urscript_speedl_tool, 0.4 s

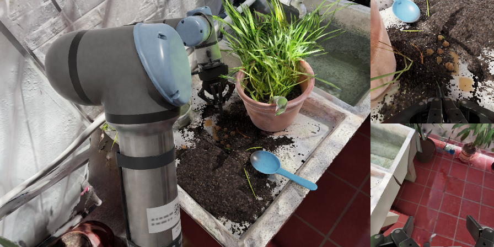R 459 340 94, 23 88 41, 89 -2 -45, 88. L -43 734 582, 8 83 -56, -99 0 -14, 1. Camera 753, -18 79 59, 98 22 0

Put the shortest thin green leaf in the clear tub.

speedl(in_tool([0.000, 0.000, 0.000, 0.00, 0.00, 0.00]), a=5) # right
rq_move(0) # right
speedl(in_tool([0.036, 0.116, -0.145, 0.20, -0.23, -0.38]), a=5) # left
rq_move(255) # left
